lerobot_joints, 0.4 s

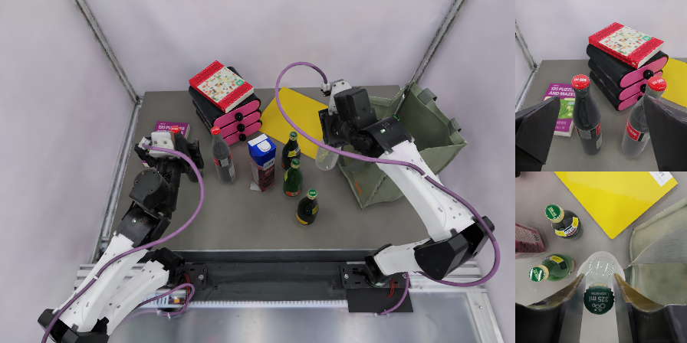R joints 28 78 87 -51 12 6, 330 -164 278, 72 17 -67, 28 -96 5, 30. L joints -30 36 39 1 -30 3, 280 244 327, 100 0 6, 0 -100 0, 85. Camera -172 13 959, 49 3 -87, 0 -100 -4
{"right_j1.pos": 28.4, "right_j2.pos": 78.2, "right_j3.pos": 86.7, "right_j4.pos": -51.3, "right_j5.pos": 12.3, "right_j6.pos": 5.6, "right_grip.pos": 34, "left_j1.pos": -30.5, "left_j2.pos": 35.6, "left_j3.pos": 39.4, "left_j4.pos": 0.9, "left_j5.pos": -29.7, "left_j6.pos": 2.8, "left_grip.pos": 99}

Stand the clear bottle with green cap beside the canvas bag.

{"right_j1.pos": 27.0, "right_j2.pos": 76.2, "right_j3.pos": 77.3, "right_j4.pos": -36.1, "right_j5.pos": 10.9, "right_j6.pos": 6.1, "right_grip.pos": 0, "left_j1.pos": -30.5, "left_j2.pos": 35.6, "left_j3.pos": 39.4, "left_j4.pos": 0.9, "left_j5.pos": -29.7, "left_j6.pos": 2.8, "left_grip.pos": 100}
